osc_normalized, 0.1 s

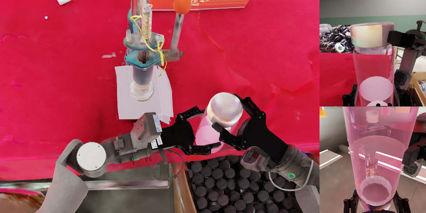R 433 -21 200, 26 93 26, -97 26 2, 65. L 426 -5 101, 53 -85 0, -85 -53 0, 70. Camera 134 71 943, 34 5 -94, 31 -95 6

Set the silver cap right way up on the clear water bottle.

[0.000, 0.000, 0.003, 0.000, 0.000, 0.000, -0.66, 0.000, 0.000, 0.000, 0.000, 0.000, 0.000, 0.19]
